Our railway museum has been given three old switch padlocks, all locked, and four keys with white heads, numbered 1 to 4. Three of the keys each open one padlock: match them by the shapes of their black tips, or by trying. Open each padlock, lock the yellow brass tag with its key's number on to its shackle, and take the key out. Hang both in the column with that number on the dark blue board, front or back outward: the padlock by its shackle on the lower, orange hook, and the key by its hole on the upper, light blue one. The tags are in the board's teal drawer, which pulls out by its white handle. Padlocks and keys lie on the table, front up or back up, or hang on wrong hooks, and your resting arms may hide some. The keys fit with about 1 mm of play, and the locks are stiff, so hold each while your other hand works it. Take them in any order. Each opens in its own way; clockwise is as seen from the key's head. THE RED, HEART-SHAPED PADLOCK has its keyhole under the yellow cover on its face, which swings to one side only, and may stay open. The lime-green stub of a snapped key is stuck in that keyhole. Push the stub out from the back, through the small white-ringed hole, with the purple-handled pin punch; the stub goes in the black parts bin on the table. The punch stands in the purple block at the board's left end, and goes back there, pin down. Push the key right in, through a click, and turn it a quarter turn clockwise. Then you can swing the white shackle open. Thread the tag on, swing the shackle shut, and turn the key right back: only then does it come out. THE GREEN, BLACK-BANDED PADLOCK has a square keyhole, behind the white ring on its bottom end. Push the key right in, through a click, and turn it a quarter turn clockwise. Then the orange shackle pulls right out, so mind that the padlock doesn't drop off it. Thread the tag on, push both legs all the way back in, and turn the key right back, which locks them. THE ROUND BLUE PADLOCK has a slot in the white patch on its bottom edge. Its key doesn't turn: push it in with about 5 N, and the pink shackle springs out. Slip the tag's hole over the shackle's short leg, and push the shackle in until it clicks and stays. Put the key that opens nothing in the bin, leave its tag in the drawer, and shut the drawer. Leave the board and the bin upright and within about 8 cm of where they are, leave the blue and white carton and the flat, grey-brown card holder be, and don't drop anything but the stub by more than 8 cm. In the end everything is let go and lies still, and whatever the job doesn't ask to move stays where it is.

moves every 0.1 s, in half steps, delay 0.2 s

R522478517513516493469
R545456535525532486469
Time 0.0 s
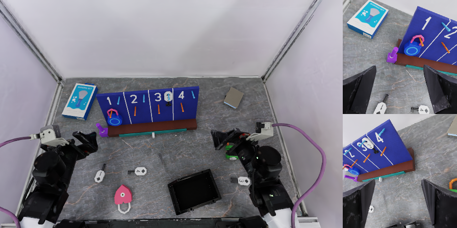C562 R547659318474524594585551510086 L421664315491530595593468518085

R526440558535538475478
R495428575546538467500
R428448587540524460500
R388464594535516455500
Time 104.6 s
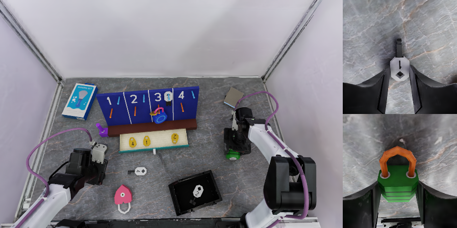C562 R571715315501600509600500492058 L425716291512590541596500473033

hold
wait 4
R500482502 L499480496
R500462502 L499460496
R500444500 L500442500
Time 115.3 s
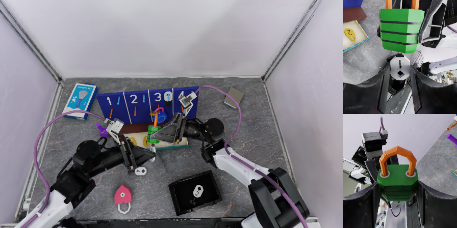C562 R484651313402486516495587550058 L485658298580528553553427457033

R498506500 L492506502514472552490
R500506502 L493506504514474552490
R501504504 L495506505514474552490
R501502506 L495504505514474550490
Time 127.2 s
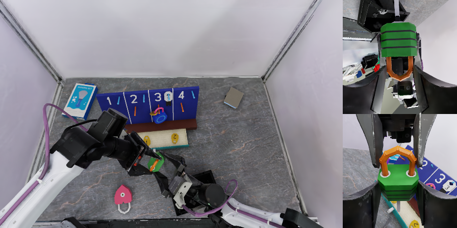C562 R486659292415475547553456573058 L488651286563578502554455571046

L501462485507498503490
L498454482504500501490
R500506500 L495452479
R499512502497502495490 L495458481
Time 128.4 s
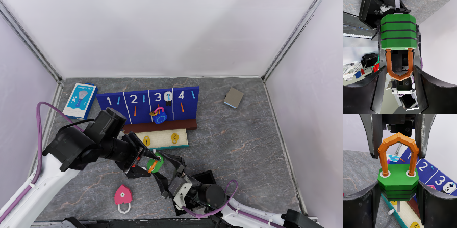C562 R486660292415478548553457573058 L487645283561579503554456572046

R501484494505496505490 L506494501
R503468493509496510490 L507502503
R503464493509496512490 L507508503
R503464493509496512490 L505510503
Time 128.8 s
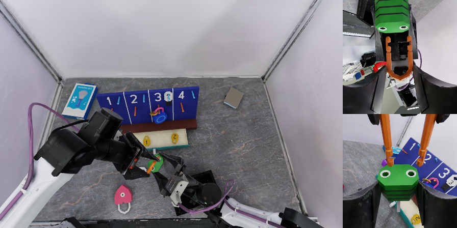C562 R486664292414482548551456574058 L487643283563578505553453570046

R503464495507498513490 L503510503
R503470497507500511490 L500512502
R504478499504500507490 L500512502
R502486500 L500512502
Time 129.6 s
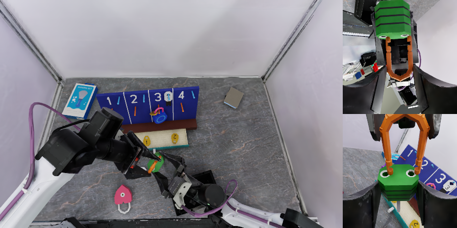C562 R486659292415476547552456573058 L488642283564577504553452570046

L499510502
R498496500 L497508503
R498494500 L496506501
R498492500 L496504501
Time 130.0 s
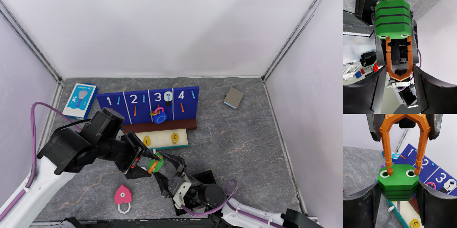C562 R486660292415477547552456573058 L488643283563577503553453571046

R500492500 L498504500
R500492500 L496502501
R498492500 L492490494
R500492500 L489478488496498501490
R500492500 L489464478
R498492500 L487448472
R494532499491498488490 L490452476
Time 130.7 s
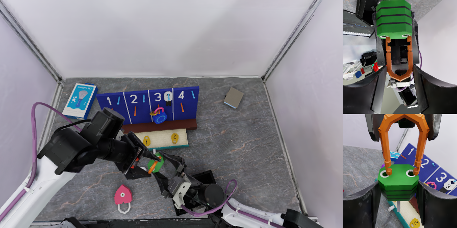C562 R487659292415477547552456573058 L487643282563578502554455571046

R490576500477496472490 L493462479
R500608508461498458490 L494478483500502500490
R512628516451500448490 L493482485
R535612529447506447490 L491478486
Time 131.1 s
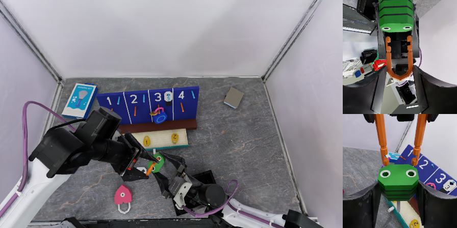C562 R486662291414481547550457575058 L486639280562578502553456572046

R551596533445510449490 L491478486
R564594530443512448490 L487476487
R575600522438514445490 L484476485503504495490
R582608516433516440490 L480474486505504495490
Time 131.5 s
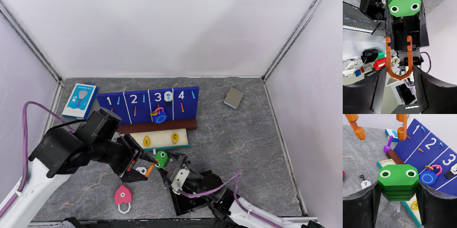C562 R494668299416507554548464580058 L486640280561579501554458573046

R588610508428518439490 L480472484505504495490
R592604506428518439490 L480470484504502493490
R595596501429520441490 L478470485506502492490
R596598496427520441490 L480468484506502492490
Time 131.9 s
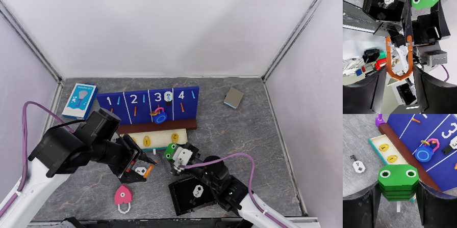C562 R505673305427537558551473581058 L484640279560580500555459573046

R597606492424522439490 L479468482506502492490
R597610486424522439490 L484470483506502492490
R598606481426520439490 L487472487506502490490
R601604477428522439490 L491472488506502490490
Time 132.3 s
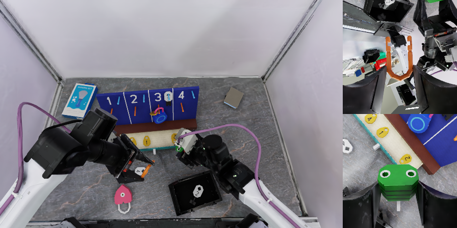C562 R515679310442562553556482581058 L483640279560580501554458573046

R605600476430522438490 L494472491506502490490
R606604469430522438490 L501472494506502490490
R608606463428522439490 L507472496506500490490
R598606461434520444490 L514474499506500490490
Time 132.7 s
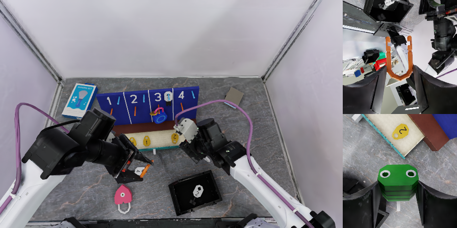C562 R525690314464584540563491577058 L483640279560580502554458573046

R586602462437518449490 L521474501506500490490
R568586458447512459490 L522476499506502492490
R557572452454508468490 L524480497504504493490
R546562448464506476490 L518478498505504495490
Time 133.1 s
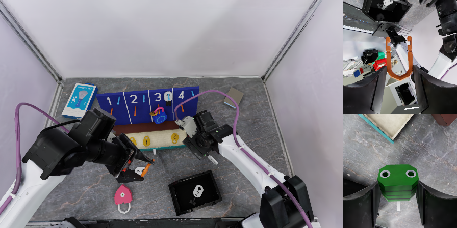C562 R534705315484597520568496573058 L484640279561580501554458573046

R540558450471504480490 L513476501506502492490
R534550453476504483490 L509472502506500492490
R535548455478504483490 L506472501506500492490
R536542451476502483490 L506472499506500492490
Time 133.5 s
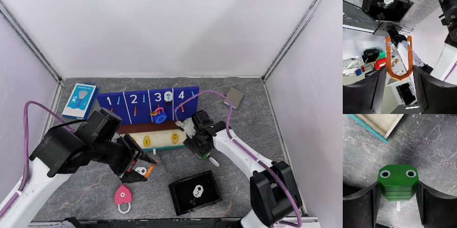C562 R534709315487598517569497573058 L486640279560580500555459573046

R537540446474502484490 L506472499506500492490
R536536444474502484490 L506476499506500492490
R536534444474502484490 L503482497505500495490
R536534444474502484490 L501488498
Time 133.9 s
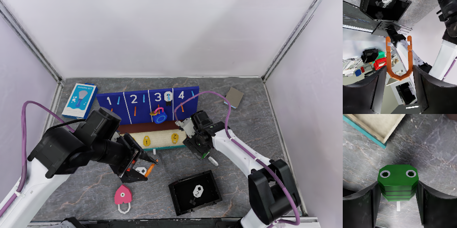C562 R534710316487598518569496572058 L486638280562579502554457572046

R536534442474502484490 L499490496
R535530447476502483490 L497492497
R528518454478502487490 L497494497
R521506466486502491490 L497494497
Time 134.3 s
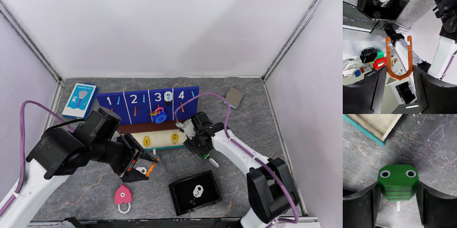C562 R537714313490599512569498572058 L487637280562578502553455572046

R515500474488500493490 L498496499
R510500481491500496490
R504500489
hold
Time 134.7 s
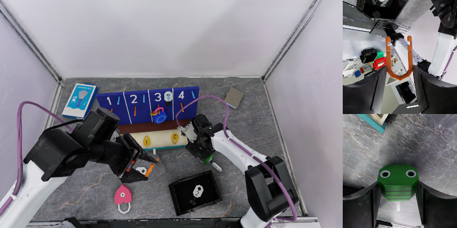C562 R539714310494600507569499572058 L486637279563578503553455572046

R497498503
R497498505
R497498505
R497498505
R497498505
R497498503
R497498503
R497498505
R499498504
R499498504502500500523
R499498504502500500523
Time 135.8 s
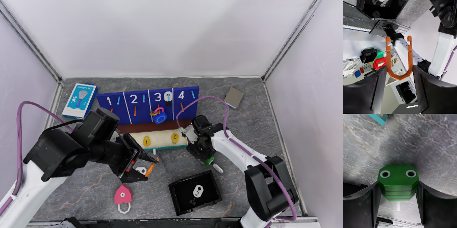C562 R539714309495600506570500572058 L486637279563578503553455572046

R499498504502500500522
R497498503
R497498503
R497498503
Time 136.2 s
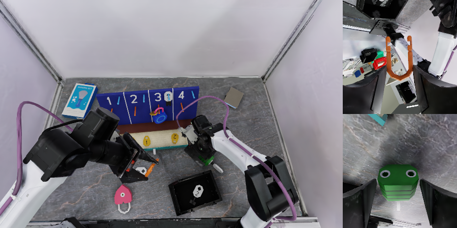C562 R539714309495600506570500572080 L486637279563578503553454572046

R497498503
R497498503
R497498503
R497498503
hold
R498476500
R500454500
R500432500
R503420493
R500432492502512501469 L509490510506502492490
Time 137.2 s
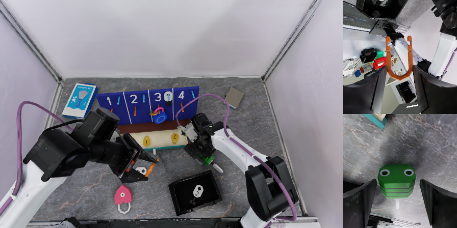C562 R538711311494600507570499572080 L486637279563578503553454572046

R498452492505524503469 L515480521511502485490
R476452520521544510477 L496480544515492478490
R452440552541560517500 L473484562519482475490
R412418580561564525500 L433498585516466480490
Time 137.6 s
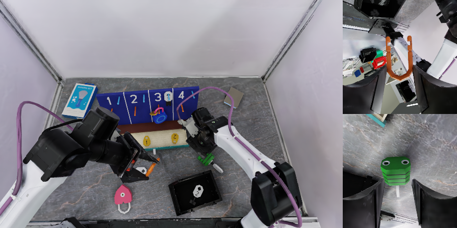C562 R537703312493599510575498566049 L487635281566575504551451571046

R379400598578566533500 L409506593513456485490
R359408592580560537500 L402506599510454490490
R355424583576560538500 L403512596507454494490
R359446572570558535500 L410514591500458498490
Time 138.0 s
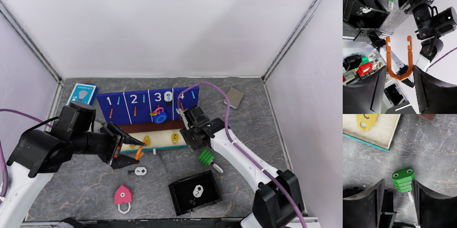C562 R522694321490591539590492543049 L474636295568569524529445578046

R360460569565556534500 L413518584496458501490
R359484563561554531500 L415524577487458507490
R361506557556552530500 L415528575479456509490
R365530537544538523500 L416526571473458515490
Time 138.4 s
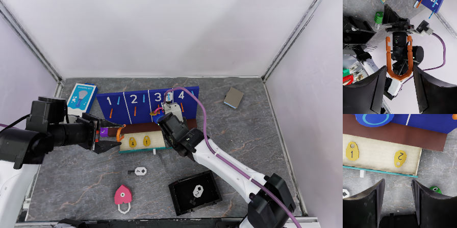C562 R499689326489575565597495522049 L459637308561569539510445583046

R368542524535526517500 L414524561469460515490
R397534518523514511500 L430508563478470513490
R427526513518508506500 L447496566488478509490
R466504514513508505500 L469500544494486508490
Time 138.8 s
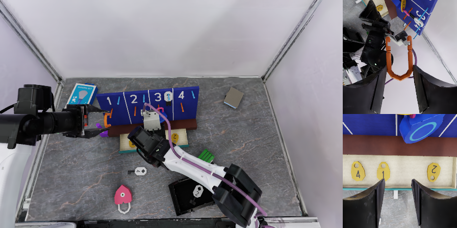C562 R477700327492566575599498513049 L447637320550575543496452588046

R486488518513508505500 L481508523493490506490
R494484520512508506500 L488518503491492506490
R496486517512508506500 L488516501493492504490
R498488517509506504500 L488514503493492504490
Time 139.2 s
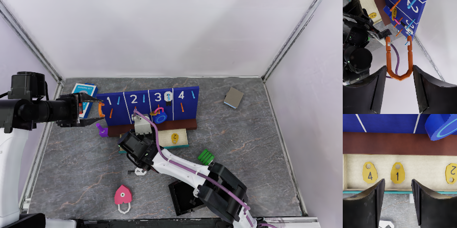C562 R473702327492564576599498513049 L444635326548576544494452588046

R497488515509506504500 L490514502493494504490
R499492513507506503500 L490514502495494503490
R498494509504504501500 L493512504497496503490
R499498504 L495508503
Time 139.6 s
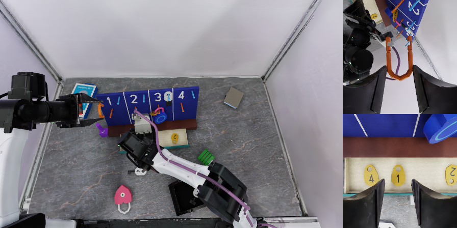C562 R473700328492562578599499510049 L444636326546577544493454588046

L499508502
R502504500 L500506502
R501504498 L502506501
R501504498 L502506501
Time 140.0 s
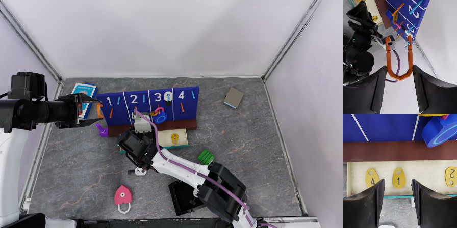C562 R473700329493561579600499509049 L443636326545577544492454588046

R501504498 L502504500
hold
hold
hold
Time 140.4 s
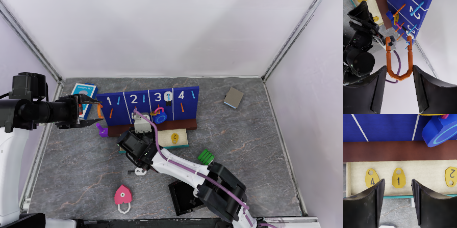C562 R473700329493561579600499509049 L443637326545578544492455589046

hold
R502522500
R502538500
R502544500
R504550499
R505548497
R506542499
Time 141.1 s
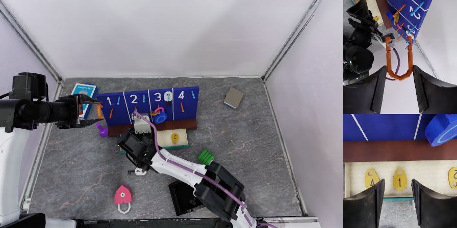C562 R472704329493561579600499509049 L443637326545578544492455589046

R505532497
R506528499
R507528496
R507532496
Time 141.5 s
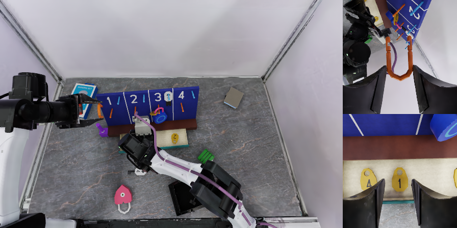C562 R472707329493561579600500509049 L443637326545578544492454589046

R509536496
R509536496
R509528496
R509522496
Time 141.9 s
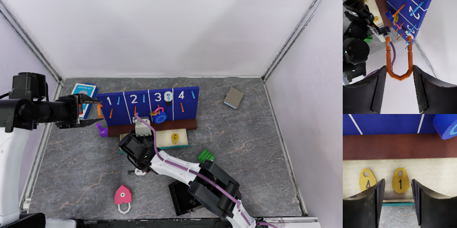C562 R472710330493560579600500509049 L443637326545578544492454589046

R507516496
R509516496
R509516496
R511516495
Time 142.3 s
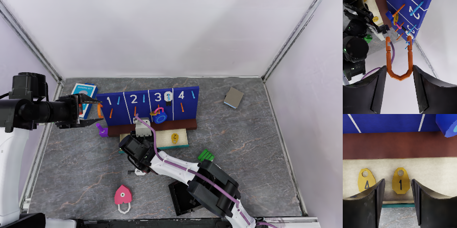C562 R471711330492560579600500509049 L443637326545578544492454589046

R509514496
R505510497
hold
R502504500
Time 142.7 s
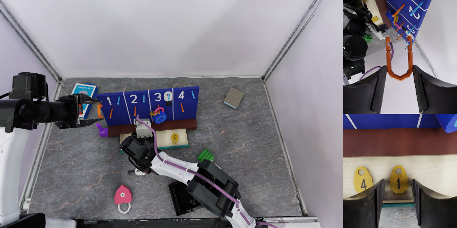C562 R472712329493561579600500509049 L443637326545578544492454589046

R502504500
R504502499
R502504500
R502502500
R504502499
R502504500
R502502500
hold
R501502498500498500460
R501502498500498500460
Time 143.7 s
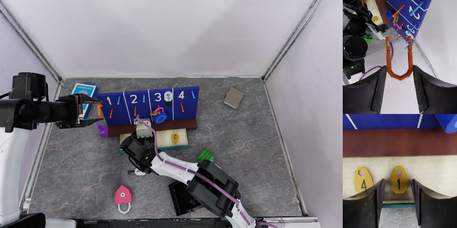C562 R472712329493560579600500509042 L443637326545578544492454589046

R501502498500500500465
R501502494498500500468
R501502494498500500468
R501502494498500500468
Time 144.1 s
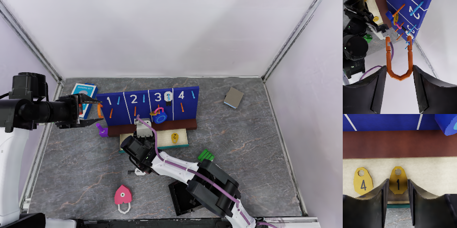C562 R473712330493560580600500509033 L443637326545578544492454589046

R501502494
R501502494
R501502494
R503502495
R501502496
R501502496
R501502496
R501502496
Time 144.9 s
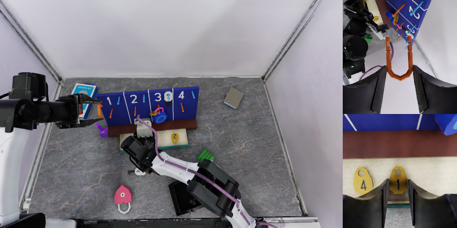C562 R473712330492560580600500509033 L443637326545578544492454589046

R501502496
R503502495
R503502497
R503502497
hold
R501482498
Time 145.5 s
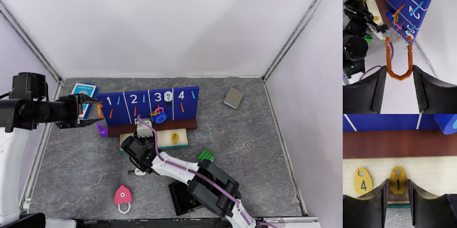C562 R473712330492560580600501509033 L443637326545578544492454589046

R502462500
R500442500
R497424505
R465412516509496521490 L502488518522514507490
R435400529515494540490 L502478536544526514490
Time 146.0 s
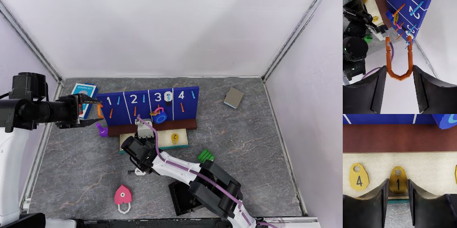C562 R476712327495565576599496510033 L443637326545578544492454589046

R428372527522492567490 L507480548572550528490
R431346520524488587490 L512488551593566540490
R467324508525490599490 L520506534603578548490
R491310496524490603490 L530516522610586550490
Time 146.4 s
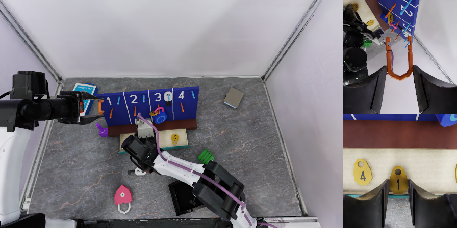C562 R474708325486565575599507513033 L444638330547571552509438578046

R506308499525492607490 L536518512613588552490
R513310503527494607490 L545518508615592553490
R515320505526494605490 L555518506617594553490
R518328500527494600490 L558520503617594553490
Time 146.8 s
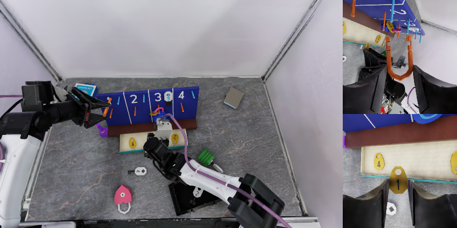C562 R482694318461555573589543515033 L447646330556559559547419536046

R521332501528494596490 L561522498617596553490
R527334502529496592490 L562524494616596551490
R526334504531496589490 L564524493615594552490
R525332502534496586490 L564524491612592550490
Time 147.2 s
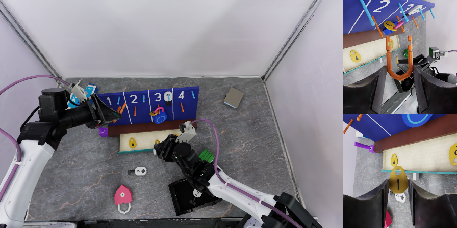C562 R491684314445539574569571514033 L455655328570547554567430475046

R525340500535496582490 L566524491610590549490
R529346500536498576490 L567530489605590546490
R531360501534500568490 L569538488599588545490
R530370503532500560490 L571544488594586544490
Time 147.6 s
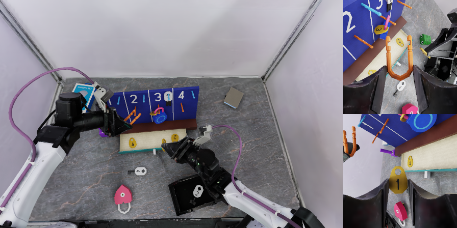C562 R497676312437521575546588514033 L464660325581542541556469423046

R526384506532502550490 L575542485579576539490
R525398509530504540490 L575536479565568532490
R519410510530504530490 L570522476544552521490
R513418513528504524490 L563508479529538512490
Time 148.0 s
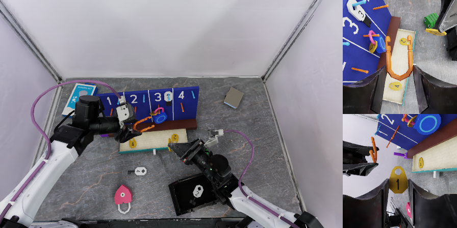C562 R502673311436511576531594513033 L475665322586545525523511403046

R501420514530504522490 L541498492518522506490
R491422514529504520490 L525494502511512504490
R483424514529504518490 L512498507507506504490
R479428515528504516490 L508500506505504503490
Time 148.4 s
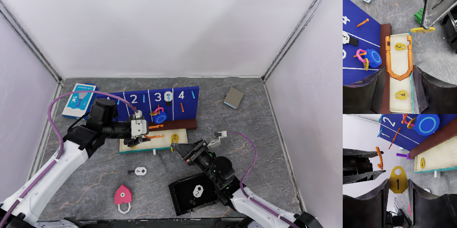C562 R504673311436508576528595513033 L482666319587546518508522403046

R481424515528504516490 L508502506
R490420519531506518490 L508502506
R495414524531508518490 L507502504
R497414523531508518490 L505502503
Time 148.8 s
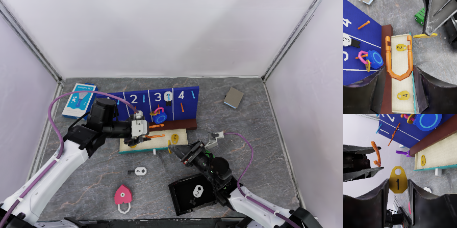C562 R501675310434510575528595512033 L482666319587546517507523403046

R497416523529508518490
R497416523529508518490
R497418521528508516490
R496424517526506515490
